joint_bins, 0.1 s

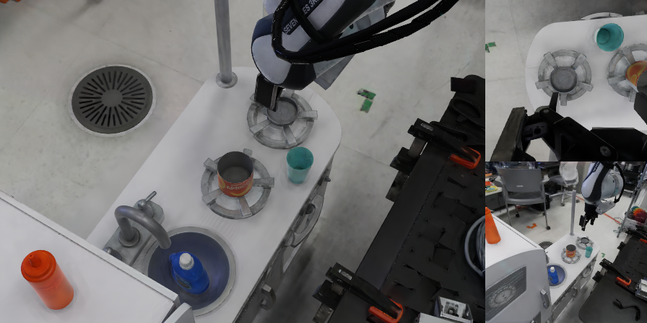R joints -6 51 -6 -107 9 158 -18, 590 -129 184, 0 0 -100, 0 100 0, 88. Camera 298 439 1103, 26 -39 -88, -83 -56 0

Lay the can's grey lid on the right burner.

done
